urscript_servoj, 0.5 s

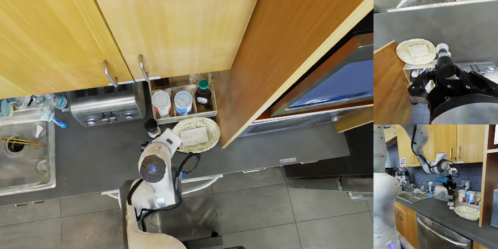R joints 3 -1 -4 -140 -6 161 10, 572 -13 216, 37 -4 -93, 13 99 1, 54. Camera 395 -77 1164, 23 -5 -97, -17 -99 1
servoj([0.0451, -0.0147, -0.0699, -2.4446, -0.1044, 2.8115, 0.1776])
rq_move(95)

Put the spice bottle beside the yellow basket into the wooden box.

servoj([-0.0153, 0.0251, -0.1304, -2.2989, -0.1861, 2.7077, 0.3891])
rq_move(211)
